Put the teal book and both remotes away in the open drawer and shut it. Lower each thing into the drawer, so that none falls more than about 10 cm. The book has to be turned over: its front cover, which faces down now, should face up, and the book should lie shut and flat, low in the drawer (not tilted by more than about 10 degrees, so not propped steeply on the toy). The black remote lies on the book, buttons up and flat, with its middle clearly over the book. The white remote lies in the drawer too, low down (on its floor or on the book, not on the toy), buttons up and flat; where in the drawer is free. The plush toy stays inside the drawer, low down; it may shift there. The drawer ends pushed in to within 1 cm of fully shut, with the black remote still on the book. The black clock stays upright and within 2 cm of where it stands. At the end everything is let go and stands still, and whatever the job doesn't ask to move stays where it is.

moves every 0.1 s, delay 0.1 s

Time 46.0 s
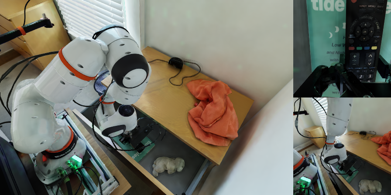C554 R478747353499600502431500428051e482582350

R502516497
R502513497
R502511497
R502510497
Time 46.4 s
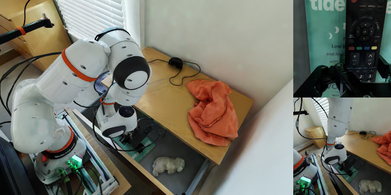C554 R478749353499600502430500428051e483584351

R502510496
R502509497
R501507498
R500504499
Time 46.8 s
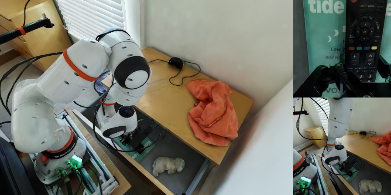C554 R478751352500600500430500429051e483586352

hold
hold
hold
hold
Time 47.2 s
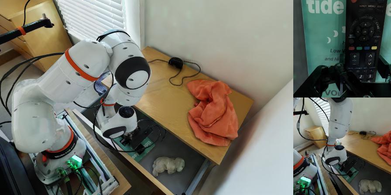C554 R478752352500600500430500429051e483587353

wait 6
R500485500500501500534
R499472501500501501534
R496451505499502502534
R491432509498502503526
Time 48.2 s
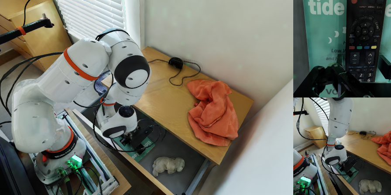C554 R479748352501600500429501430067e480581353

R484419515497504506517
R477412522496505507509
R479431518497503506500
R475432522497503506500
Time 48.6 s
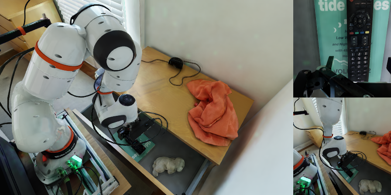C554 R478729357497600498426496433085e468562350

R472432524496505507500
R470430532496506507500
R470426541496507507500
R470427548497507505500
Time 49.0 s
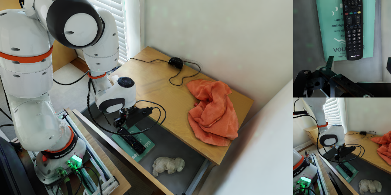C554 R472712366491599494422489438085e447545346

R471431551497507504500
R475444547498506502500
R481456544499505501500
R485466541499504500500
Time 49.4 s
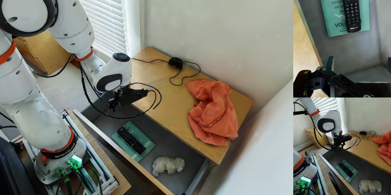C554 R465695381489599495418488444085e429535339

R489477530
R490481532498502500500
R490482536499502499500
R490480542499502498500
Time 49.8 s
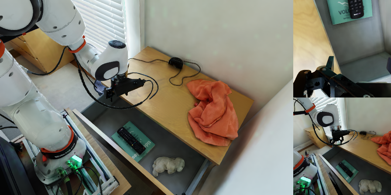C554 R463689391490599496415490448085e424534336

R491483535
R492483536499500498500
R493483537499501497500
R494483540499501497500
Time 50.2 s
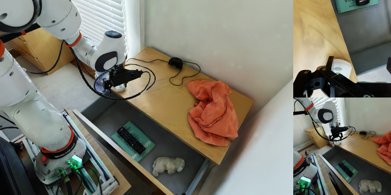C554 R461684403493600499414493450085e423534337

R493486535498501498500
R494488532498501498500
R495491528498500498500
R496494525498500498500
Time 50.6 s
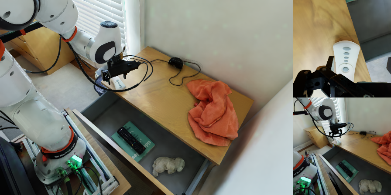C554 R460680413497600501412498453085e422534338

R496496522
R496498518497500499500
R497499516
R497500514497499499500
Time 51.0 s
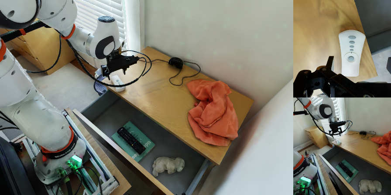C554 R460678418499600502411500454085e422534339

R497500513
R497500512
R496500512497499500500
R497500509
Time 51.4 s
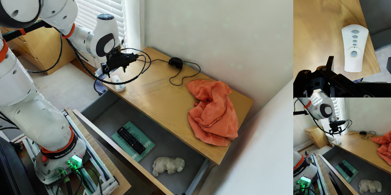C554 R460677421500600503411501455085e423535340

R497501507497499500500
R497502504497498500500
R497503503497498500500
R497503502497498500500
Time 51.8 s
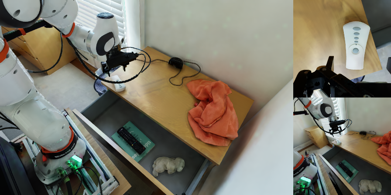C554 R460676423500600503411501455085e423535340

R497503502497498500500
R497502502497498500500
R498502502
R499501502
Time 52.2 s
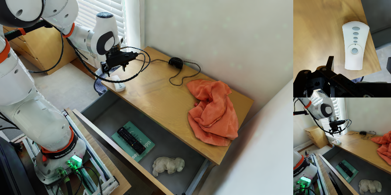C554 R459677423500600500412500453085e423535341

hold
hold
hold
hold
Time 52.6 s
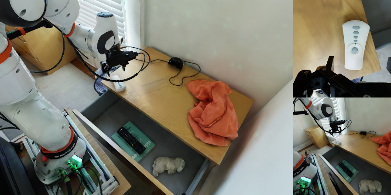C554 R459677423500600500412500453085e424536342

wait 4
R499514500
R498529501
R498535501500501500500
R498541504
R499540505
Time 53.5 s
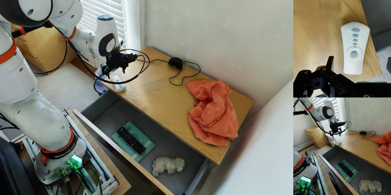C554 R458684422500600498412499453085e427537346

R500535506
R502529506503501500500
R503524507503501500500
R504519507503500500500
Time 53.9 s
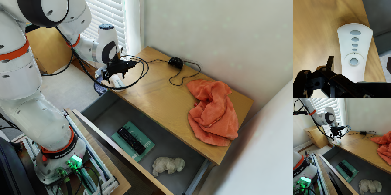C554 R457693422499600497411498454085e432540352

R504516507503500499500
R504514506503500499500
R503514506503500499500
R503514505
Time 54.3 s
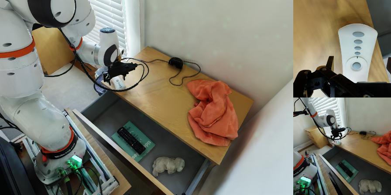C554 R457696423499600498411498454085e434542355

R503513505
R503510505
R503507505
R503505505
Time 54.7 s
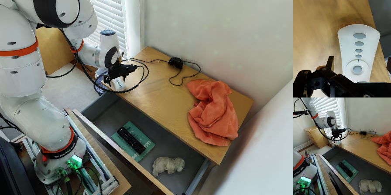C554 R457699423499600498411498454085e435544356

R503503505
R503503504
R501502502
hold
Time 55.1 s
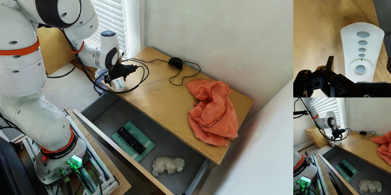C554 R458700424500600500411500454085e435544357

hold
hold
hold
hold
R500499500500500500460
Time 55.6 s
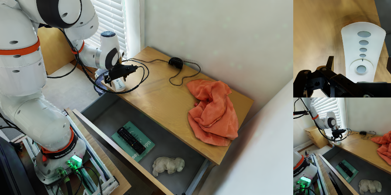C554 R458700424500600500411500454085e436544357

R500499500500500500460
R500499500500500500460
R500499500500500500460
R500499500500500500460
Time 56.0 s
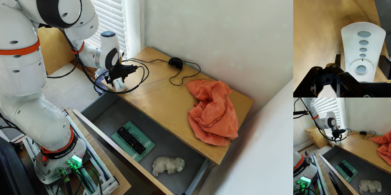C554 R458700424500600500411500454054e436544357

R500499500500500500460
R500499499500500500460
R500499499500500500460
R500499499500500500460
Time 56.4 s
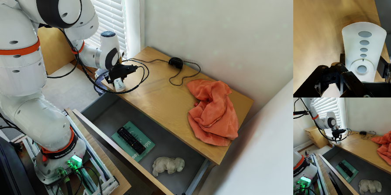C554 R458700424500600500411500454050e435544357

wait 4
R497487496499502500490
R494474493499504500490
R483461480498510501490
R470452466496516501490
R463456456495519501490
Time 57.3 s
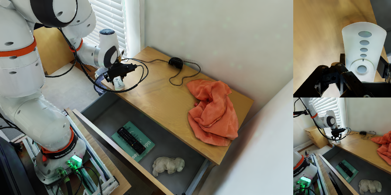C554 R456694423500600500408500460050e431541352

R461463451494520501490
R465473454495518501490
R466485455495519501490
R465494456494521502490
